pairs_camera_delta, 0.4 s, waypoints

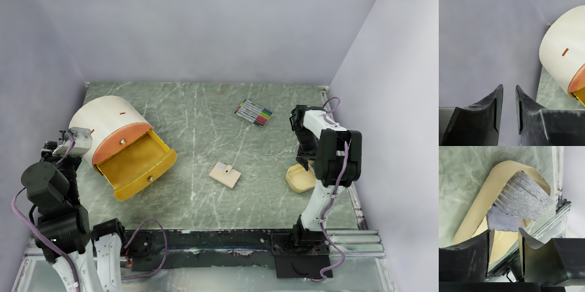R 355 80 1009, 46 61 65, 78 6 -62, 36. L -419 10 658, -44 -73 53, 69 11 72, 18. Camera 948, 4 -52 -85

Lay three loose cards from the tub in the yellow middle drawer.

R: position x=+3 y=-2 z=-2 rotation rx=+0.2 ry=+0.8 rz=-0.9 | L: position x=+0 y=+0 z=+0 grip=+1
